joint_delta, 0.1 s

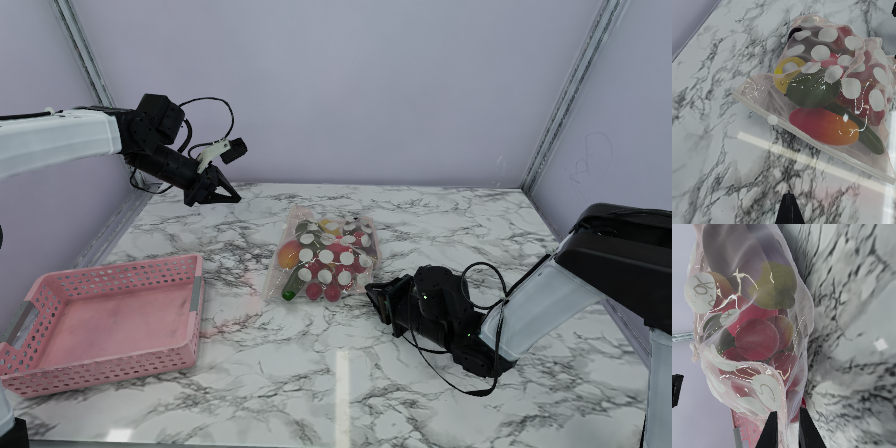R joints 48 116 36 57 8 93, 328 -77 47, 72 58 -38, -29 -24 -93, 13. L joints -11 116 100 -45 39 48, 456 202 176, 25 -68 -69, -93 -35 1, 0. Camera -89 2 574, 76 -1 -65, 0 -100 2

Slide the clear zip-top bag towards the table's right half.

R514464440544514505487 L496534565420539614500
